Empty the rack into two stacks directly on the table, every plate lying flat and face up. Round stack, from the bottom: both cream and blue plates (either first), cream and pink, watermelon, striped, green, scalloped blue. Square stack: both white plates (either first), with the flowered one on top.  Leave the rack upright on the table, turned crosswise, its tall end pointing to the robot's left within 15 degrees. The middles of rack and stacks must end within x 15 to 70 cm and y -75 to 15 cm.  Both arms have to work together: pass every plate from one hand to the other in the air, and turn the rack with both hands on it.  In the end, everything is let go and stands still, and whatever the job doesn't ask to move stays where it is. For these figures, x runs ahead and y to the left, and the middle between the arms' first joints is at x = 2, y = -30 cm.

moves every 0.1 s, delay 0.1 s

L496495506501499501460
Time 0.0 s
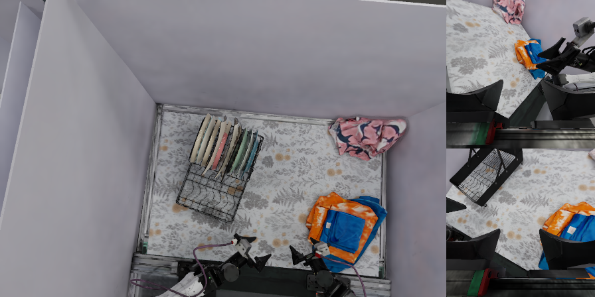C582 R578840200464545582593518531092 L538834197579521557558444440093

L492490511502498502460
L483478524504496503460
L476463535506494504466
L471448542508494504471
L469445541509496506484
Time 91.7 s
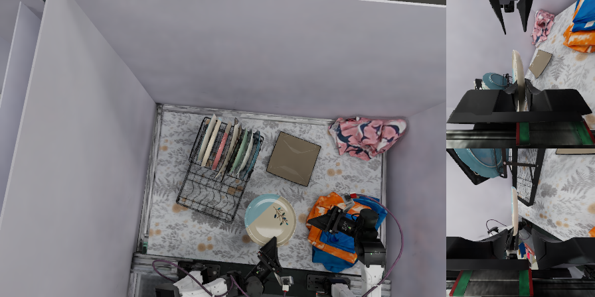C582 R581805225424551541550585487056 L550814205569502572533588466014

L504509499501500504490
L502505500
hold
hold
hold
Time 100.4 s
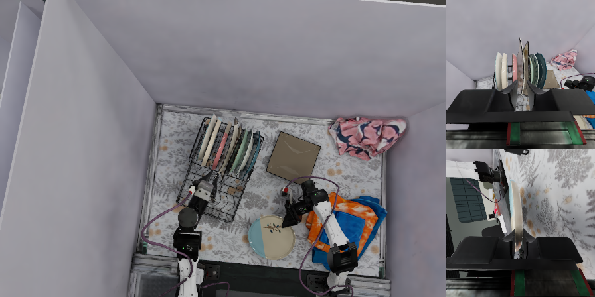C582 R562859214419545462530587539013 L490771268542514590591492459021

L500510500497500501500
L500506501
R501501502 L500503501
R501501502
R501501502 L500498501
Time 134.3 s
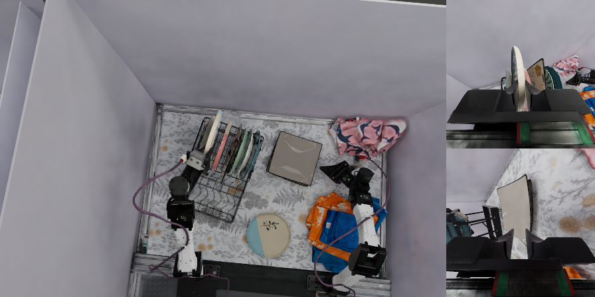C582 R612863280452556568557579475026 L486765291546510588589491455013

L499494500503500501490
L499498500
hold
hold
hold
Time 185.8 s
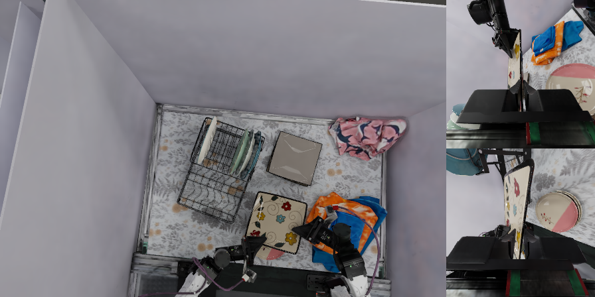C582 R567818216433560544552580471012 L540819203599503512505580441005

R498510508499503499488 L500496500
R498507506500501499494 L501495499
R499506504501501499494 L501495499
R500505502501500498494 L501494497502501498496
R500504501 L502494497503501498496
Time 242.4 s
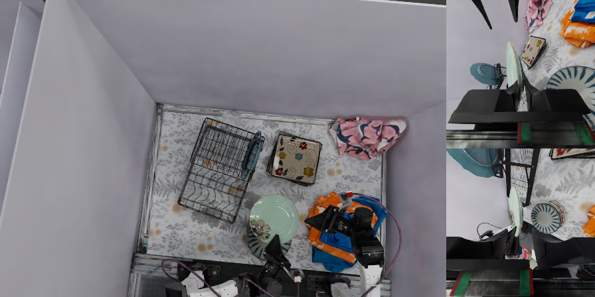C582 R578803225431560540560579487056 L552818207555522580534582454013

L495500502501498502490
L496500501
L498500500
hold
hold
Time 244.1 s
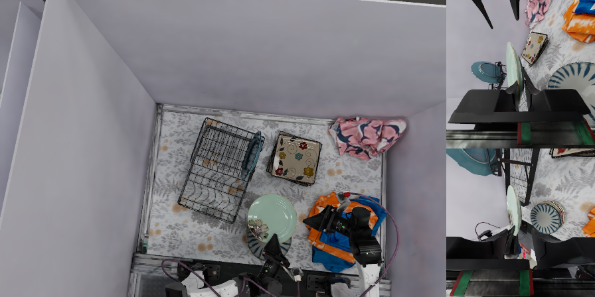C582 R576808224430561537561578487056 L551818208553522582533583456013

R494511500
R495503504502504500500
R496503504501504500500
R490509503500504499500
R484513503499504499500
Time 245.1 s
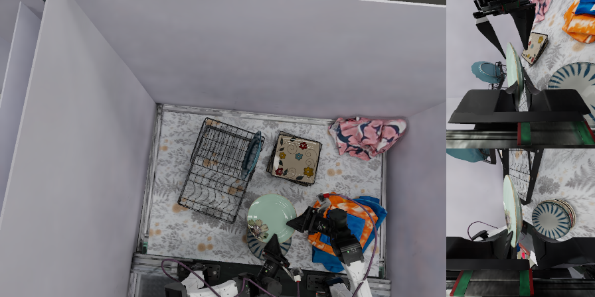C582 R562815222428560535561579490056 L551818208553522582534583456013

R500503509501507499500
R503505508500507499460
R504505506500506499460
R504506505500505499460
R503504504500504500482 L502501499
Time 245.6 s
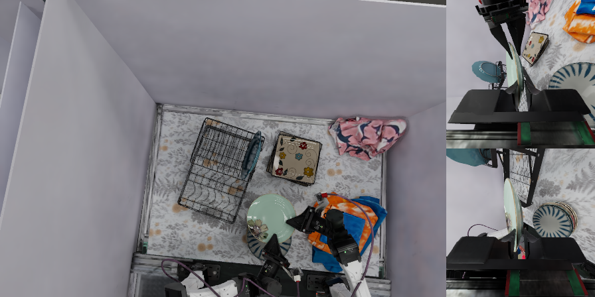C582 R561816224429560537561578488014 L550817208553522582534583456013

R502503504500504500486 L502502499
R502500504501503499487 L502500499
R502500504502502499487 L502500500
R502499503 L502500500
R502500503 L502500500
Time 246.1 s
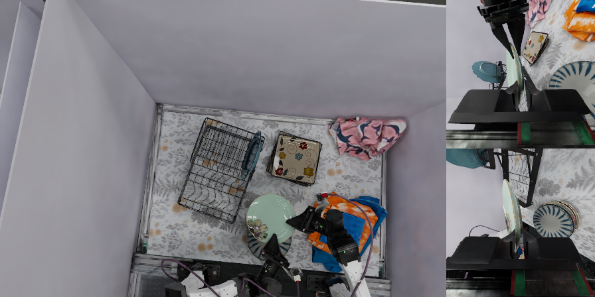C582 R561816224430560538560579486013 L550818208553522582533584456013

R502499503 L502500499
R501499503 L502500500
R501499503
R501499503
R501499503
R501499503
R501499503
R501499503
R501499503
R500499502
R500499502
R500499502
R501499502
R500499502
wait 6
L500499500499499499539
L500499500499499499539
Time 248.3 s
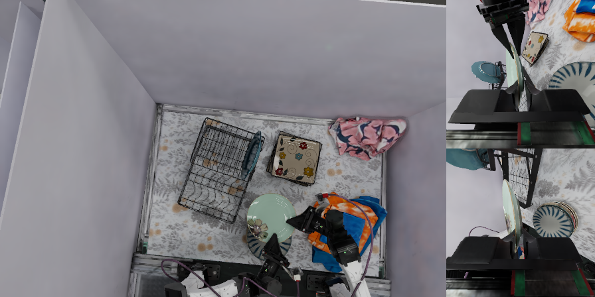C582 R562816224431560539561578487013 L551818208553522582534583456016

L499500499500499500534
R494496492495498505490 L496506499500500506500
R491494489493497507490 L495510499500500508500
R491494489493497508490 L495511499499500509500
R492494489494497507490 L494511499499500508500
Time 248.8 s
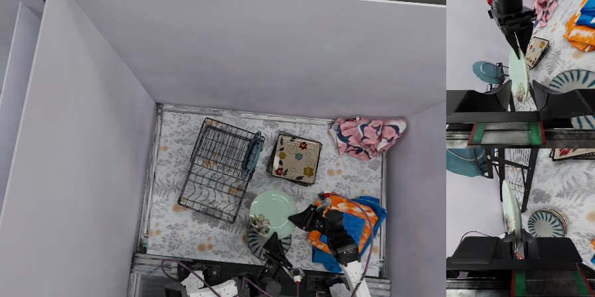C582 R564818227436563545566575489013 L552815208555518582540580456050

R492494490494497507490 L495510499500500508500
R493496490495496506490 L496508499500500506500
R495497492496497504490 L499505492500500505500
R497498494498497502490 L501502485500500503500
R499500496 L504497471500499501500
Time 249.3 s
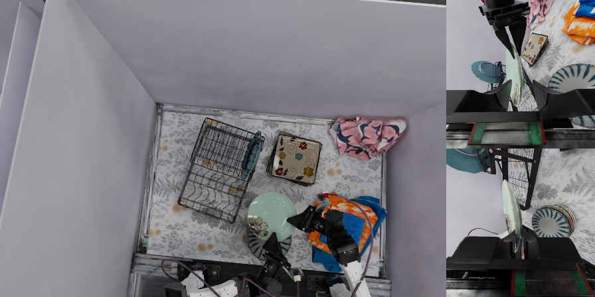C582 R562816225431560540561578487013 L551817206554522581533583455050

L506492463499498498500
R501506495501500500490 L500481469496496493481
R502511490502500501490 L493476480492494489481
R503525476503499503490 L481469501489491485486
R505532465506499505490 L474464514486490482500
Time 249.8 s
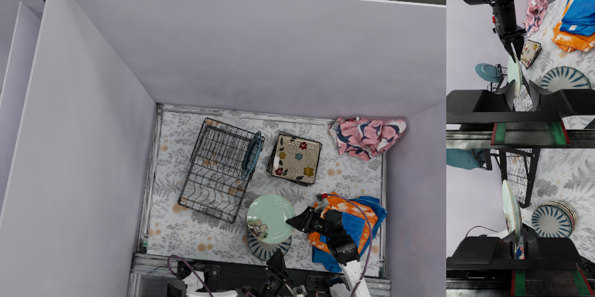C582 R562822222431562537561577484013 L553808194557521580540577451032

R505533457510499507490 L468463527485491479500
R503530456513498509490 L465464536484491478500
R500528462515498510490 L468473543483493478500
R499530467515498511490 L473481546482495479500
R498529479514499509490 L477488550482497479500
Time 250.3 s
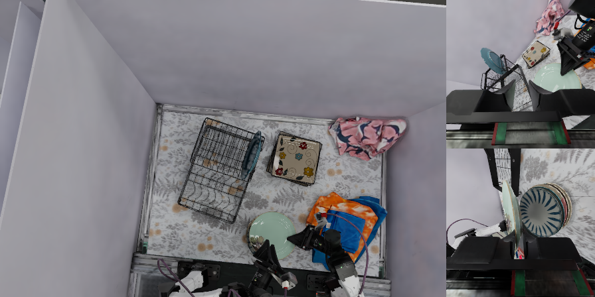C582 R566841201427557538556582487013 L538792209549519585567554449032

R497528488512499507490 L479491552482498479500
R495517500511500506490 L480492553482499478500
R495509506511500505490 L481491553483500476500
R495499509510500504490 L484494555483502476500
R496493509509500503490 L487500557483503477500
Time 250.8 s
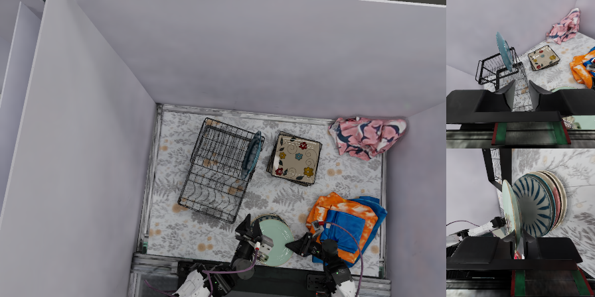C582 R566853196424552540553584491013 L522786234541522589586524455032

R496492507508500502490 L490503557483504478500
R497495506506500502490 L491502555484504477500
R498496505505500501490 L500502547488505480500
R498497505505501501490 L506503540491506484500
R499498504504501501490 L515504527495507489500
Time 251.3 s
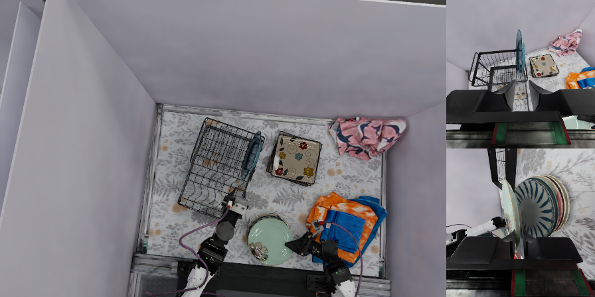C582 R565851197423548542551586495013 L512787256540528587591496459032

R499500503 L518502519498507492500
R501501502 L514498511500505494500
R501500502 L509492509502504495500
R501500502 L507490508503503496500
L506492507503503496500
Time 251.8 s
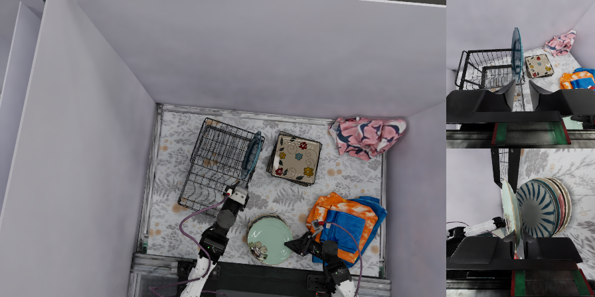C582 R565851198422547542550586497013 L516789259545530584589491456032

L505495508503502497500
L505497508502502497500
L504498507502502498500
L502499506
L501498503
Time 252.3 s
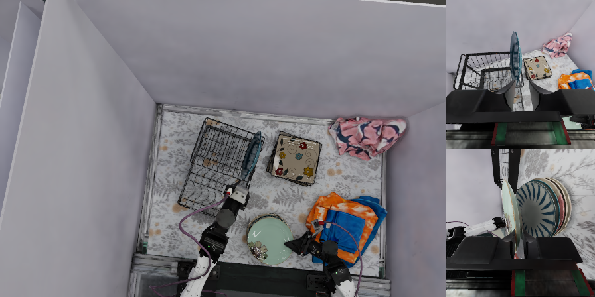C582 R565851198423547543550586497013 L517788261547528584588489454032

L500498501
hold
hold
hold
L499502499
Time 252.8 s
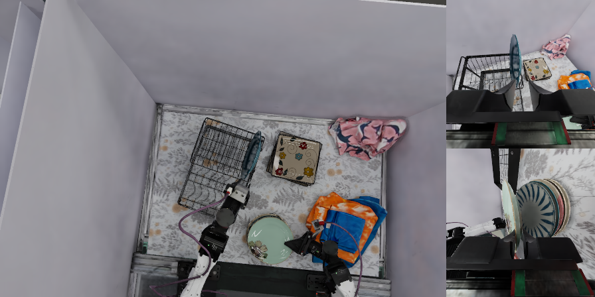C582 R565851198423547543551586497013 L518787261548526584588489453032

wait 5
R499505499499496500490 L500502504
R498509500498493499490 L501503509
R497519500497490499490 L503505518
R496525499497487500490 L506507526
R497523499499489500490 L509504527
R499521499500493500490 L510499524
R500519498499496497514 L511494520503501498500
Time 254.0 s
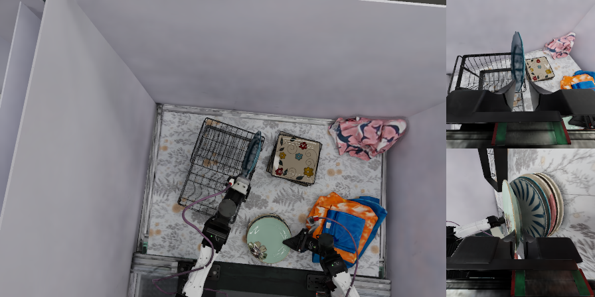C582 R564860198422552535554584494013 L519793269546531583589489455032

R502522497497498494513 L511491519504501498500
R504523496495498491513 L514492521504501498500
R506524496495499488500 L516496524503501498500
R509517495496499489500 L516497522503501499500
R512510495496499491500 L513498519
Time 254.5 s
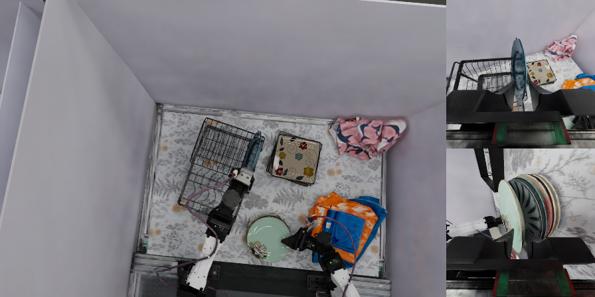C582 R564863198424555534557582494026 L522794277546529584588489455032

R521498496497499493500 L509495511
R529488496498499494500 L506490506503500499500
R536477495498499495500 L505489503503500498469
R537471490497497496500 L506490502503500499469
R531475484494495496500 L506494502502500499480
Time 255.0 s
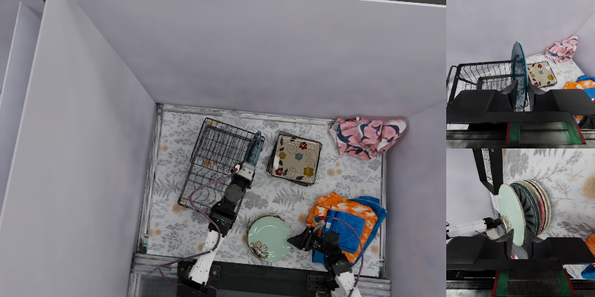C582 R573856201427556539559580495026 L524794279547528584588489454006

R525481479492494497500 L506496501502500499495
R516497476490494497500 L506496501502500499495
R510509475488494497500 L506496501502500500495
R505513478489495497500 L507491501
R504512482490496497500 L507486501
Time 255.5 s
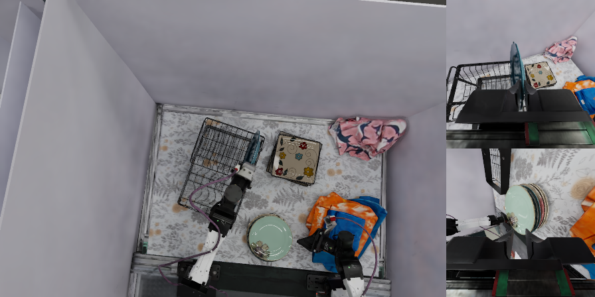C582 R579848200426556537560580497026 L524794279547528584588489454006

R504510486491497497500 L509474499
R504509488492498498500 L509463498
R504508489492498498500 L510447495505500498495
R503508490493499499500 L510432492510501496495
R502506492494499499500 L511416489517501493495
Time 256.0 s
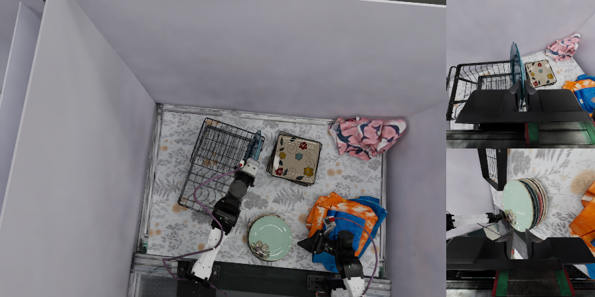C582 R580850198427559534561579496026 L526790280545535582589490456006

R500504494495500500500 L511406487524502491495
R500502496497500500500 L509412487525502491495
L507421490524501492495
L504439494519500494495
L501451497516499495495
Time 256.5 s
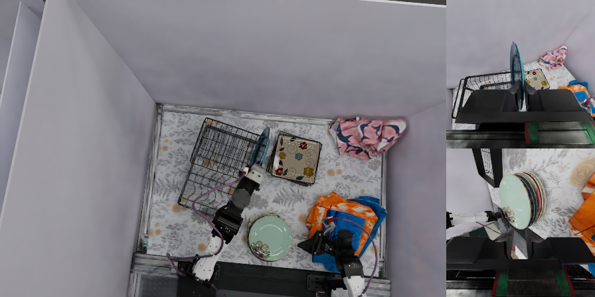C582 R580851196427561531562578493026 L531772277549520585587491452006

L499460497514499496495
L498463496513499497495
L499462496513500496495
L499462496513500496495
L499462496513500496495
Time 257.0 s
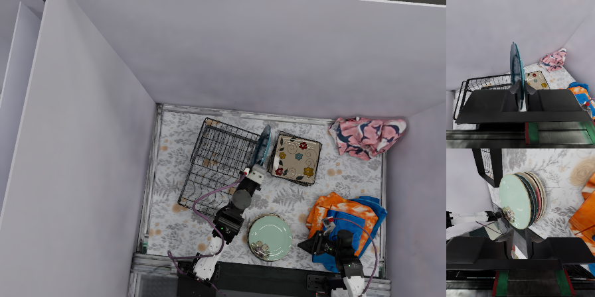C582 R580851196427561531562578493026 L531771278549520585587492452006

L499464496512500496495
L499469497511500496495
L499475498509500496495
L499483499506500497495
L498488497503500498495
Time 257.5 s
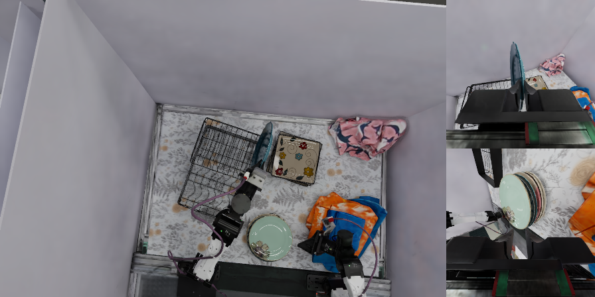C582 R580851196427561531562578493026 L531764278549510587587494451006

L498494497
L498496496
L498497496
L498497496
L498498497
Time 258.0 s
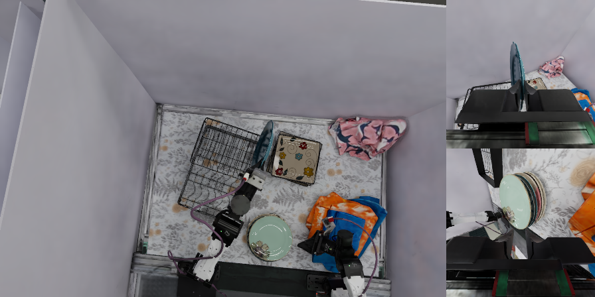C582 R580851196427560531562578493026 L531762278549509587587494451006

L498498497
L499500497
L499503498
L499506499
L500506500
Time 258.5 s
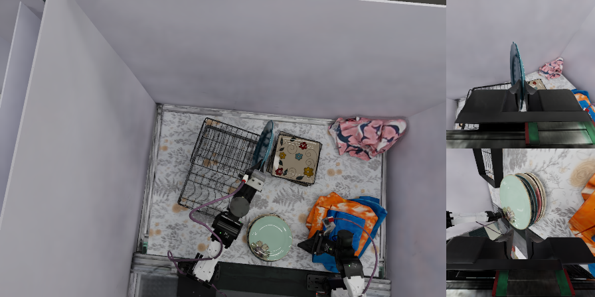C582 R580851196427560531562578493026 L531761277549507587587494451006

L500506500
L500505501
L500503501
L500502501
L501502501
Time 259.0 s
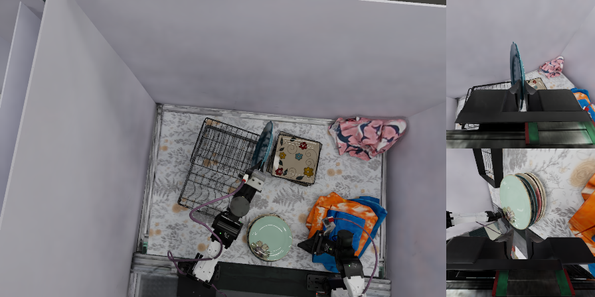C582 R580851196427560531562578493026 L530761277549509587587494451006

L500502501
L500502501
R500494504500501500529 L505503494501501502495
R500488507500501499529 L509504487502501504495
R500472516500502499522 L519507470505502509495
R500461523499502498500 L528502456509503513495
R500455527496503497500 L534501445514504516495
